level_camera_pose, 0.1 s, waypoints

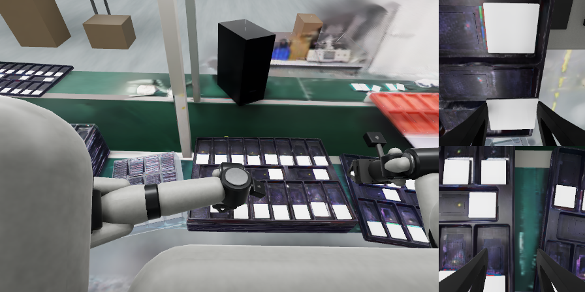R 442 541 403, 1 85 53, 100 0 -1, 47. L 20 596 326, -8 100 0, 0 0 -100, 46. Base. Camera 656, 1 73 69, 100 -2 0
R610635351501585553600500499047 L505649331492600500500500400046 B500500500

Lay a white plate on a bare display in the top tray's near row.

R610635351500585553600501500047 L508650331493600500500500400044
